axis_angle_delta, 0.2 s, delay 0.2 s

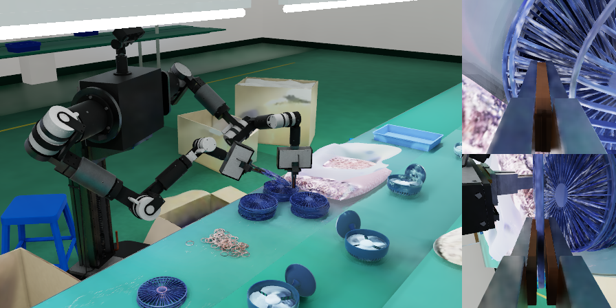R 513 186 119, 73 50 -47, -38 -27 -88, 3. L 635 249 50, 1 0 -100, -93 -38 -1, 0. Camera 1029 -1616 879, -32 88 -34, 94 34 0

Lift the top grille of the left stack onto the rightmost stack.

right position: -0.4 -3.7 1.5; rotation: 0.62 -0.78 0.01 2.6; gripper: 0.0
left position: 0.0 0.0 0.0
